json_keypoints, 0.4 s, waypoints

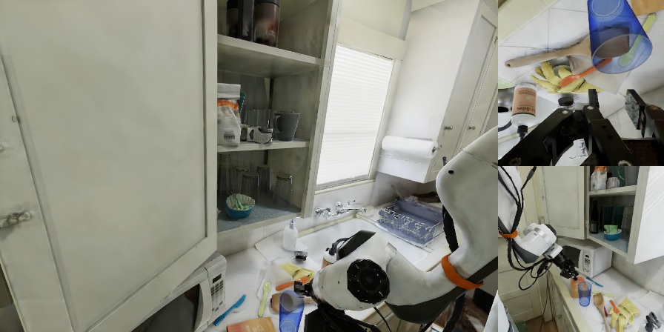R 399 49 405, 43 -46 -78, 80 59 10, 34. Camera 225 563 943, 64 -72 -26, -74 -67 5
{"arm": {"points": [347.0, 104.6, 498.3, 377.1, 33.6, 402.5, 420.2, 65.2, 407.7]}}

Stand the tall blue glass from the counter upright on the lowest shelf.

{"arm": {"points": [363.1, 96.3, 445.8, 384.2, 25.5, 347.5, 430.0, 52.6, 352.4]}}
